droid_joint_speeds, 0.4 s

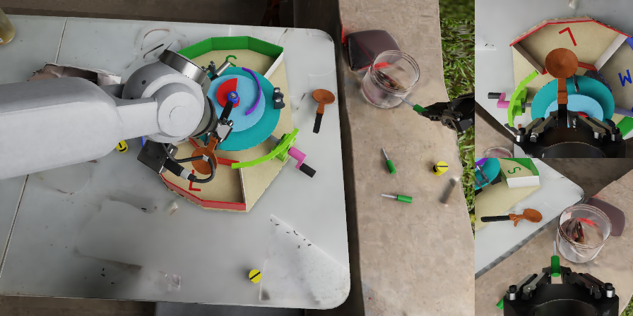R joints -106 -21 53 76 70 -12 -52, 553 -417 122, 41 48 -78, 76 -65 -1, 13. L joints 103 61 -84 -113 16 -35 39, 461 19 201, 35 -17 -92, 50 86 3, 14. Camera 122 -27 896, 37 1 -93, 4 -100 0

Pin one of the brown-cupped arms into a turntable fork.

[0.00, 0.00, 0.00, 0.00, 0.00, 0.00, 0.00, 1.00, 0.16, -0.05, -0.11, 0.13, -0.19, 0.03, 0.30, 1.00]
